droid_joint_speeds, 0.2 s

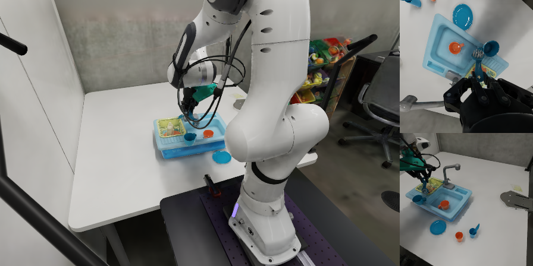R joints 1 16 2 -134 5 159 -26, 560 36 229, 16 6 -99, -43 90 -1, 27. Camera -328 317 796, 75 -29 -59, -36 -93 0

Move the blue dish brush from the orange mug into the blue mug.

[0.15, -0.05, -0.04, -0.15, -0.12, 0.17, 0.31, 0.99]
